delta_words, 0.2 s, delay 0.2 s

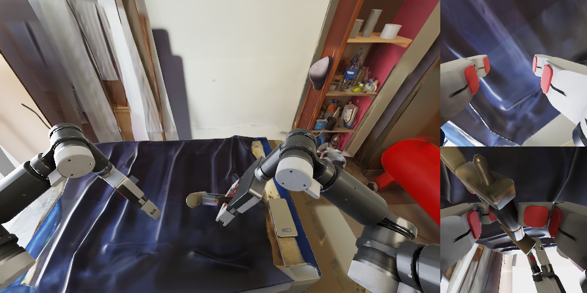R 20 638 380, -37 92 17, -42 0 -91, 0. L -284 671 404, 13 98 17, 79 0 -61, 106. Base. Camera 986, 0 66 75, 100 -1 0

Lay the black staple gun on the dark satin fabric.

R left 41 down 30 away 6 cw 1 L right 0 tipaway 0 open 1 B500500501
